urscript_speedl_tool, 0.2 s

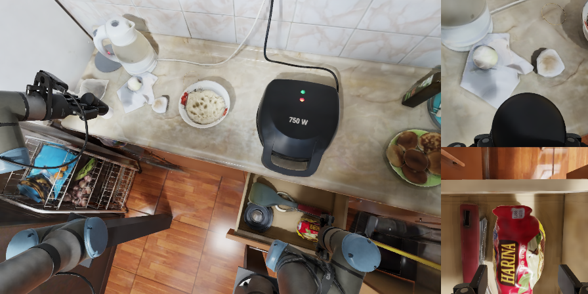R 255 889 -109, 0 100 0, -26 0 -97, 73. L -509 614 324, 28 87 41, 83 0 -57, 48. Camera 814, -12 96 26, 99 13 0

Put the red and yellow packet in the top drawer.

speedl(in_tool([-0.003, 0.001, -0.055, 0.00, 0.00, 0.00]), a=5) # right
rq_move(161) # right
speedl(in_tool([0.000, 0.000, 0.000, 0.00, 0.00, 0.00]), a=5) # left
rq_move(232) # left
